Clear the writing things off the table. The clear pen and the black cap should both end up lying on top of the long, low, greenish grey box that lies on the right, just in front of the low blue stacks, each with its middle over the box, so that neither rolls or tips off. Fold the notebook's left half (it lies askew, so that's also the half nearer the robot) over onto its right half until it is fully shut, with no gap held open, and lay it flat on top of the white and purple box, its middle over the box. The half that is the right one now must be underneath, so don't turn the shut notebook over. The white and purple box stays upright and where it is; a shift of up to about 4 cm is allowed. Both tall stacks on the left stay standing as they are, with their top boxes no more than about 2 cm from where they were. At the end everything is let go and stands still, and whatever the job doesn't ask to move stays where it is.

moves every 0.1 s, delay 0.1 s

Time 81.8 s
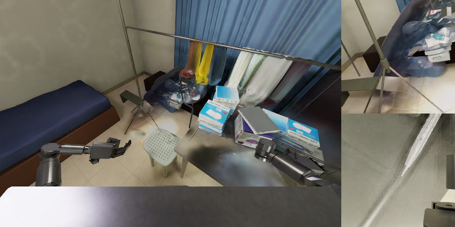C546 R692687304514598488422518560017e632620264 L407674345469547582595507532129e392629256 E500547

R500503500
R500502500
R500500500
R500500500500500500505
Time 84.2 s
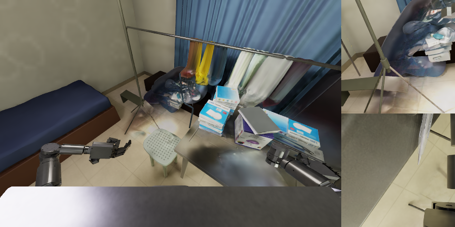C546 R702685297513599490421516559019e641619253 L407674345469547582595507532129e392629256 E500547

R501495500503487507500
R501497500505484510500
R502497499505485509500
R501498499503486507500
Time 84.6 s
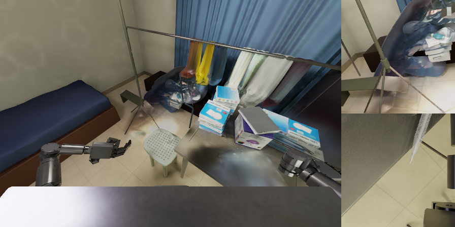C546 R701683297503600498410503543020e651615238 L408674345469547582595507532129e392629256 E500547

R501499499502490505500
R501499499502494503500
R500499500501497502500
hold
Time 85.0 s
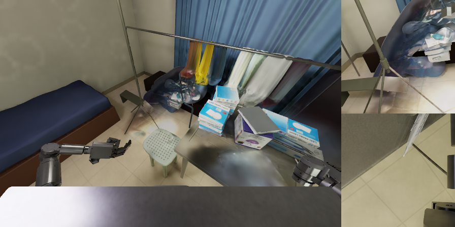C546 R702683296496600501405496531020e657609230 L407674345469547582595507532129e392629256 E500547

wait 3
R500501500
R500502500
R500503500
R500503499
R500502499
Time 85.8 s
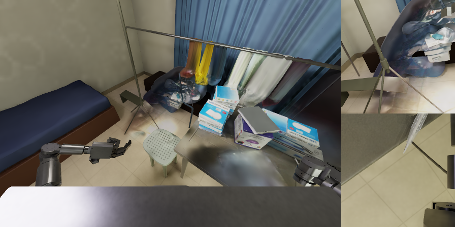C546 R702683296495600501405495530020e657609229 L407674345469547582595507532129e392629256 E500547

R500503499
R500502499
R500502500
R500503500
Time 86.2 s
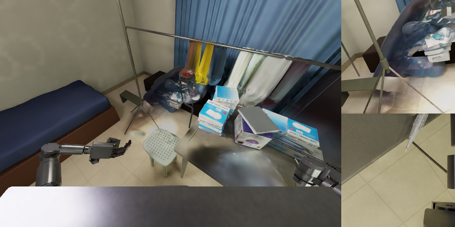C546 R702684296495600501405495530020e657609229 L407674345469547582595507532129e392629256 E500547

R500503499
R500502499
R499503499
R499503499
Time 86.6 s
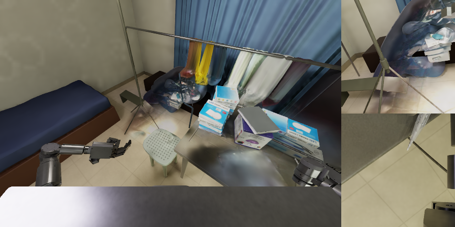C546 R702685295495600501405495530020e657609229 L407674345469547582595507532129e392629256 E500547

hold
R500502500
R500503500
R500503499
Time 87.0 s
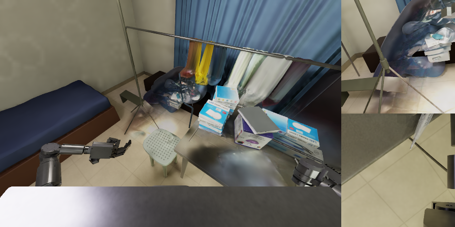C546 R702686295495600501405495530020e656610229 L407674345469547582595507532129e392629256 E500547

R500503499
R500503500
R500503499
R500501500
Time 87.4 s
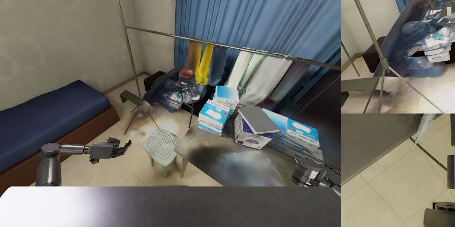C546 R702687295495600501405495530020e656610229 L407674345469547582595507532129e392629256 E500547

R500501500
R500503500
R500503500
R499502500
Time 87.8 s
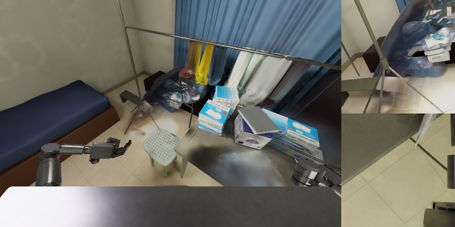C546 R702687295495600501405495530020e656611229 L407674345469547582595507532129e392629256 E500547

R499503500
R500503500
R500500500
R500500500
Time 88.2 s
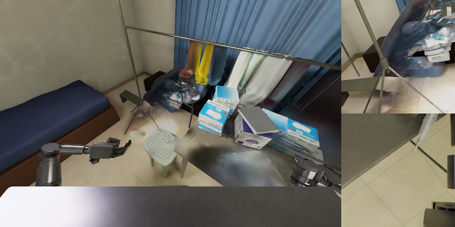C546 R702688295496600502405495530019e655611230 L407674345469547582595507532129e392629256 E500547

hold
hold
R500501500500500500495
R500502500500500500495
R500503500500500500492
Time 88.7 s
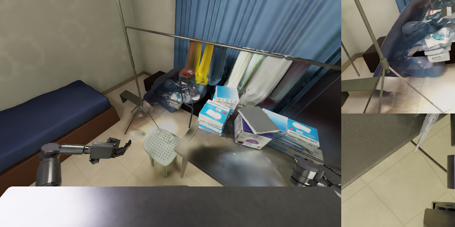C546 R702688295496600502405495530017e655611230 L407674345469547582595507532129e392629256 E500547

R500504500500500500493
R500504500500500500495
R500504500500500500495
R500503500
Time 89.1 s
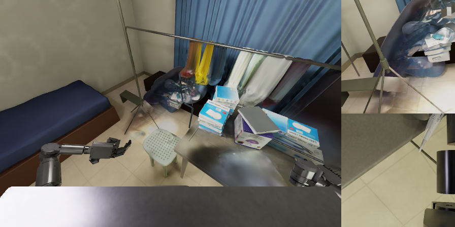C546 R702689295496600502405496530002e655612230 L408674345469547582595507532129e392629256 E500547

R500502500
R499502500
hold
R499498499499500500506
